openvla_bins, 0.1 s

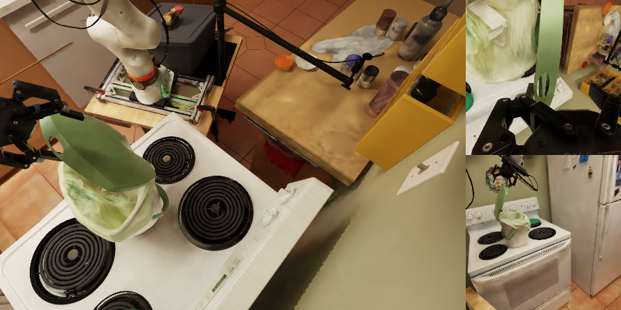R -302 -33 475, 59 19 78, 55 -80 -23, 88. Camera 826, 1 -45 -89

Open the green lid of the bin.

135 120 129 125 120 130 255
